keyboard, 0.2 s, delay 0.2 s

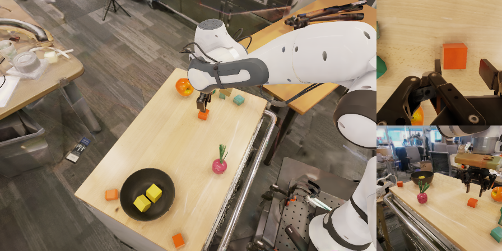R 67 743 632, 2 100 0, -36 1 -93, 54. Camera 815, 0 81 58, 100 0 0

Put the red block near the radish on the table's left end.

> f9
